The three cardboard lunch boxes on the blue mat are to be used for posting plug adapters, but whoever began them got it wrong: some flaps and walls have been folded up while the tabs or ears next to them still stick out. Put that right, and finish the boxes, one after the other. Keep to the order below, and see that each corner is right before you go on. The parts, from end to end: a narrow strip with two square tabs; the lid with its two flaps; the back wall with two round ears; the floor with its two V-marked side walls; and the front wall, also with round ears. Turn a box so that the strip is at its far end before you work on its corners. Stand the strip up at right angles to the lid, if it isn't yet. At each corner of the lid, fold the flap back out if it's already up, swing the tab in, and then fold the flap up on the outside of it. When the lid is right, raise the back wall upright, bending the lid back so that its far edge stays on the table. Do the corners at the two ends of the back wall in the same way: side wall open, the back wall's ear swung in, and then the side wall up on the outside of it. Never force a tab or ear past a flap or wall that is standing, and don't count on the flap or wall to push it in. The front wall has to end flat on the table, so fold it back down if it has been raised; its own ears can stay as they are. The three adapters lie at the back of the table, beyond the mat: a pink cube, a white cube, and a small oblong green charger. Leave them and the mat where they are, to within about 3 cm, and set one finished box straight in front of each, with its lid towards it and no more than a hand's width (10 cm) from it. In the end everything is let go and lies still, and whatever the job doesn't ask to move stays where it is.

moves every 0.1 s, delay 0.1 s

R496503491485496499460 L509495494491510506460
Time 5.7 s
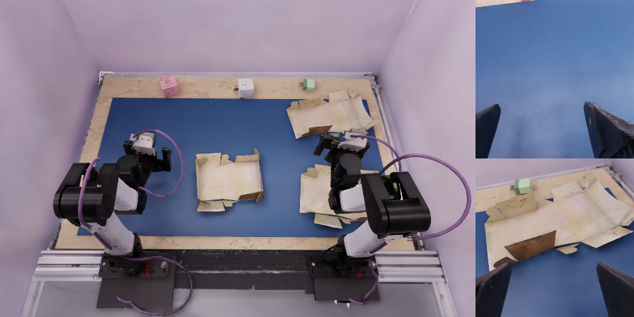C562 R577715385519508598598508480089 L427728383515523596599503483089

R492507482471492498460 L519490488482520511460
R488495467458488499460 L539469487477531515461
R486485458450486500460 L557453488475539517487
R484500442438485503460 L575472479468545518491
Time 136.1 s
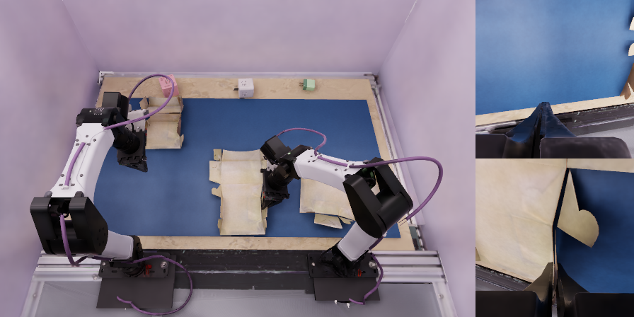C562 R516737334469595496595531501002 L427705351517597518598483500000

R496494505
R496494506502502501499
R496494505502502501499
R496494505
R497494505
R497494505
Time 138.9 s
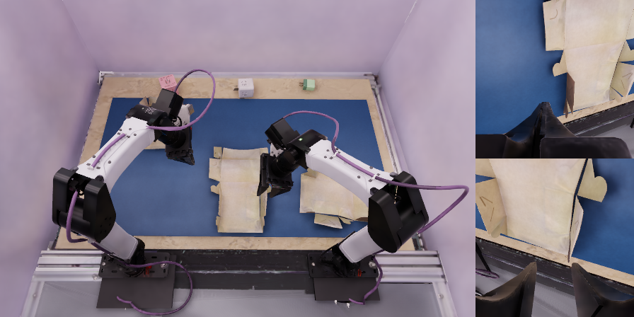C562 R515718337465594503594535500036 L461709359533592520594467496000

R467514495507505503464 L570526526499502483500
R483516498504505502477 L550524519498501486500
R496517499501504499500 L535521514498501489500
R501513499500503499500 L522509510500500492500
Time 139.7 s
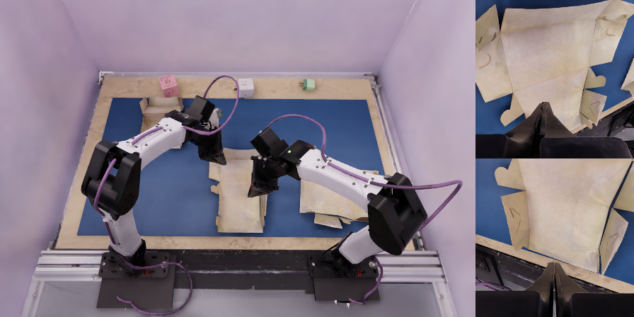C562 R505719337461591514592539499000 L485723366547587515588453496000

R503507497 L506499501499501496500
R501504498 L505500501499501497500
R500502499 L503500501
L501499502
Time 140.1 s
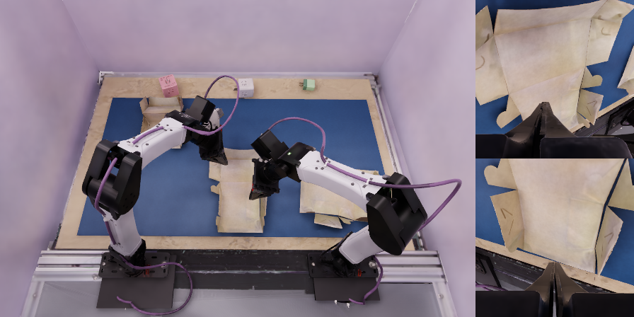C562 R506721336462592513592538497000 L486723366550586514587450496000

L500498502
L500498502
L501498501
hold
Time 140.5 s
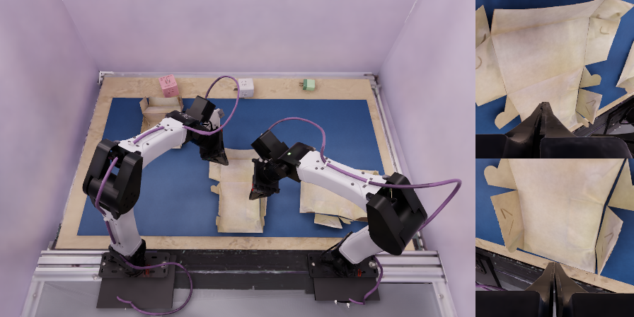C562 R506721336462592513592538497000 L487723366551585514586450496000

hold
L500499502
L500499502
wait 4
R488504485502503500500 L499498506497502500500
R477508470505506500500 L499495512493503499500
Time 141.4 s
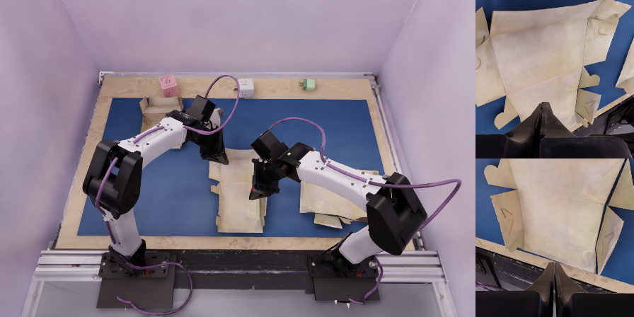C562 R505721336463592513592538497000 L487722367551585514586449495000

R473516462505504501500 L500494530491503497500
R476519466504503503500 L498496542490503495500
R487522489504505504500 L496502547491503495500
R494526502504506503500 L497507545491503495500
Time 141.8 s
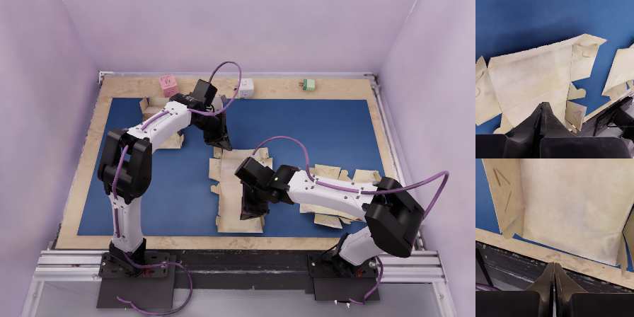C562 R498728322464592513593536501000 L490720381554583511584445497000

R498527507503505502500 L498509529492504497500
R499529505502503500500 L499508518494504497500
R499525504 L499511505496504498500
R500520503 L499513501499503498500
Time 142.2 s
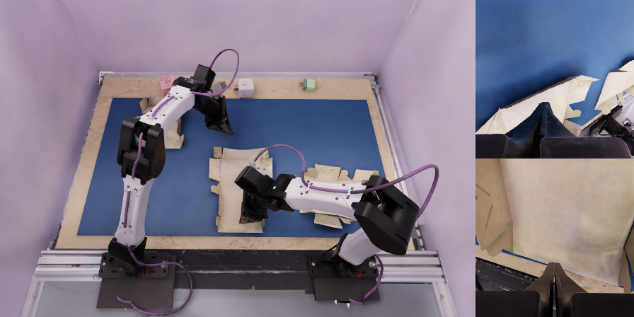C562 R498736322465592516593536497000 L490723395557581509582442499000

R500515502501501500500 L498523498499503498500
R501514501 L497532497
R501510501 L496541493498502499500
R503508501 L494544491496502500500
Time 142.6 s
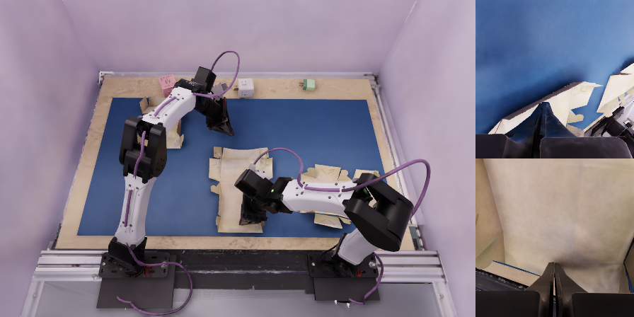C562 R498740322465592516593536497000 L491728396559581508581441498000

R502505501 L494536493497502500500
R502504501 L495526494498502500500
R503505500 L495516495
R504505500 L496510495
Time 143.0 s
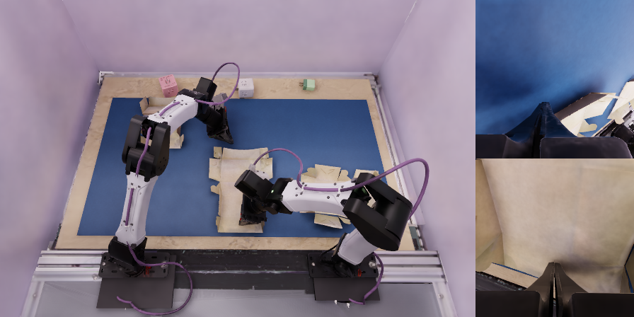C562 R498740322464592517593537497000 L490737395558581506581442500000

R503504500 L495508494
R503504500 L495509493
R503503500 L495509493
R503503500 L495509492497502500500
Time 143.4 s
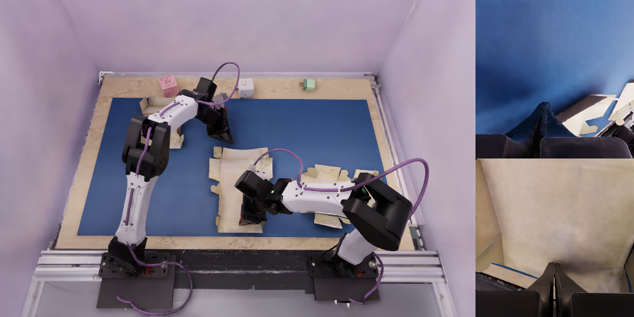C562 R498741322464592517593537497000 L491737395558581507581442499000

R503503500 L495508493497501500500
R503503500 L496505495
R503503500 L498503497
R503503500
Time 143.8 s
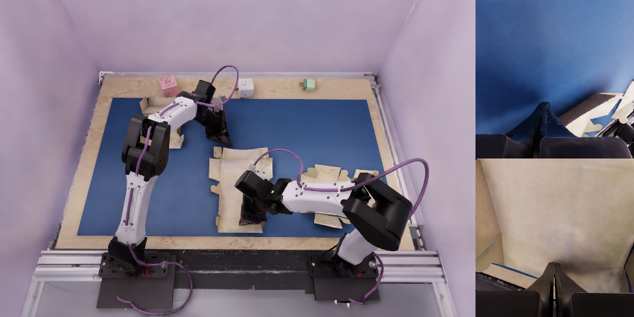C562 R498741322464592517593537497000 L489739394558581505581442499000

R503503500
R503503500
R503503500 L501499490497503500500
R503503500 L501499480493505500500
R503503500 L501497475491507498500
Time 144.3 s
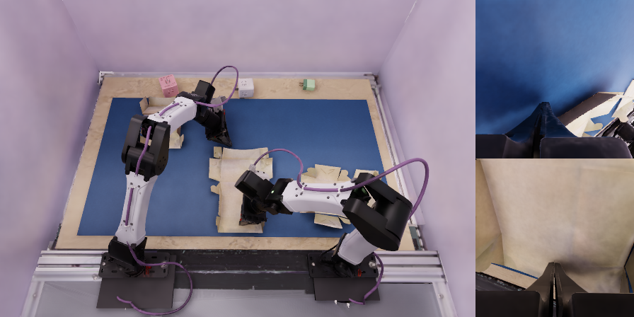C562 R498741322464592517593537497000 L489739393559581504581441499000

R503503500 L501495473490507496500
R503503500 L502492475491507495500
R503503500 L501491476490507494500
R503503500 L500491479491505494500
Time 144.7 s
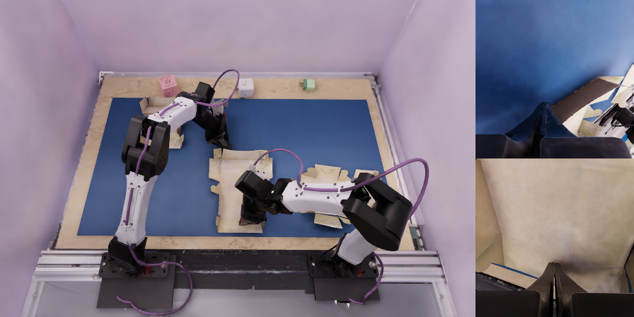C562 R498741322464592517593537497000 L489738388562579495579438498000

R503503500 L499492482492504495500
R503503500 L499493488494503496500
R503503500 L498495490495502498500
R503503500 L499496492496501499500
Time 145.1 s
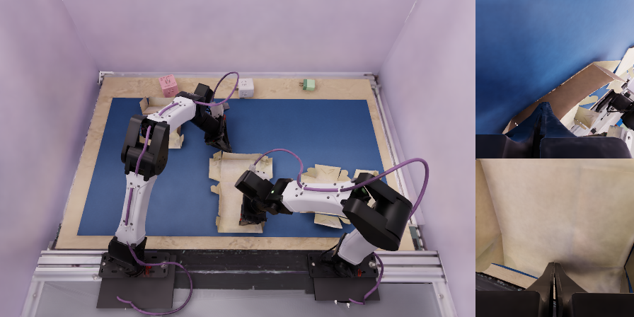C562 R498741322464592517593537497000 L490737384565575489576435498000

R503503500 L499497494497501499500
R503503500 L499497495
R503503500 L499497495
R503503500 L499498496
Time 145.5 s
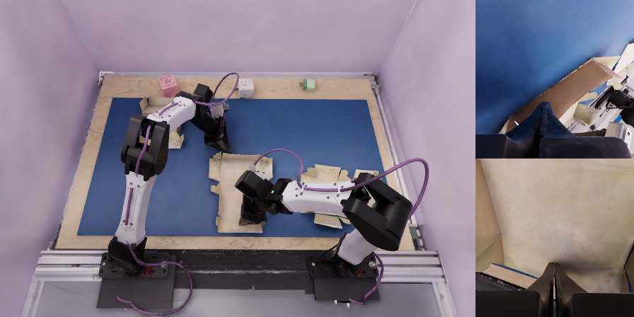C562 R498741322464592517593537497000 L489736383565575487575434498000

R503503500 L500498498
R503503500
R503503500
R503503500 L496493507502498501500
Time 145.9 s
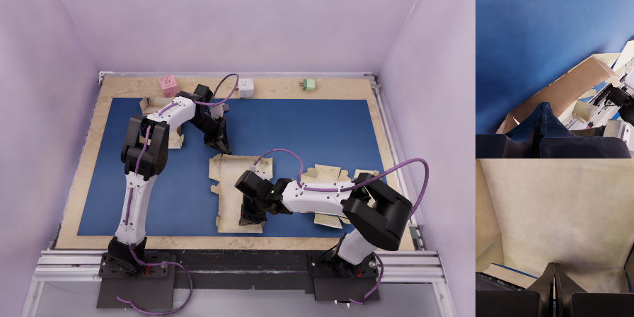C562 R498741322464592517593537497000 L489736382565574485575434499000

R503503500 L491488514504497502500
R503503500 L480479521509495502500
R503503500 L470471526515493502500
R503503500 L461471519519492503500
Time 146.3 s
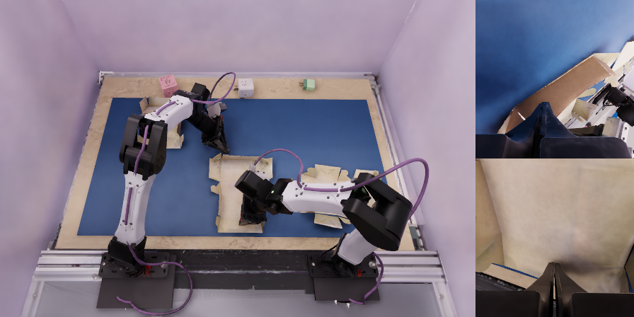C562 R498741322464592517593537497000 L487735383565574486575434501000

R503503500 L456470510522491504500
R503503500 L464479497520492504500
R503503500 L474492490518492504500
R503503500 L487504489514495504500
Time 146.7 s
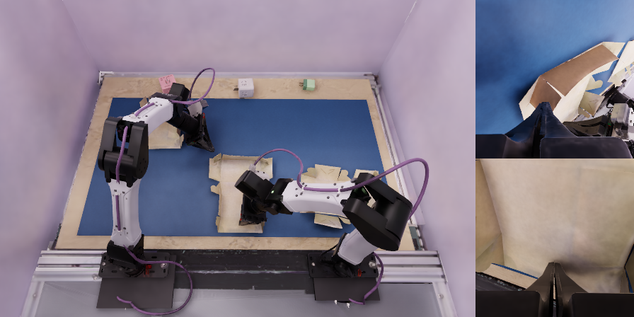C562 R498741322464592517593537497000 L473730381565576499576435503000

R503503500 L495510492510496505500
R503503500 L499504505510496504500
R503503500 L501497511510497503500
R503503500 L501491514510497503500
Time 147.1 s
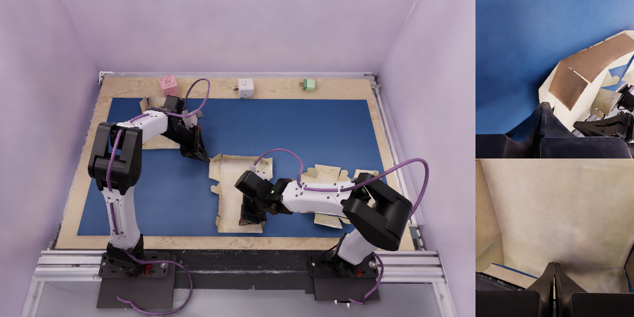C562 R498741322464592517593537497000 L470735375564577502577436503000

R503503500 L501488514509497502500
R503503500 L501488512508497502500
R503503500 L500489511507497502500
R503503500 L501490510506497502500
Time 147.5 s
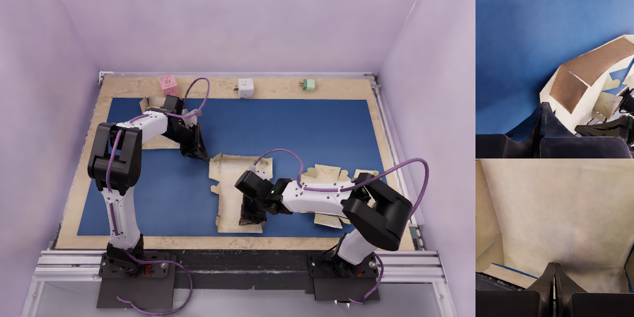C562 R498741322464592517593537497000 L470735376563577505577437501000

R503503500 L501494506504498502500
R503503500 L501500502
R503503500 L501503499
R503503500 L500503498
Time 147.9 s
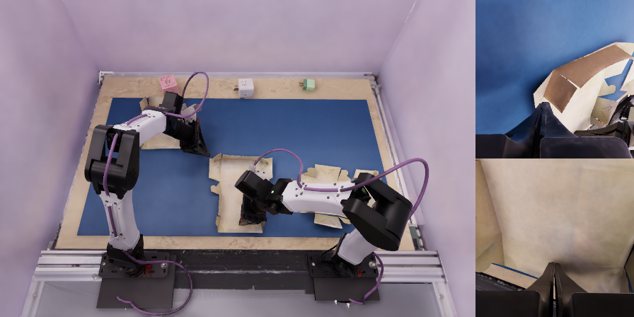C562 R498741322464592517593537497000 L471732379562578511578438499000

R503503500 L500502498
R503503500 L500502498
R503503500 L500502499
R503503500 L500502499
R503503500
R503503500
R503503500 L508505496499500504500
R503503500 L516509493499499508500
R503503500 L521509491499500508500
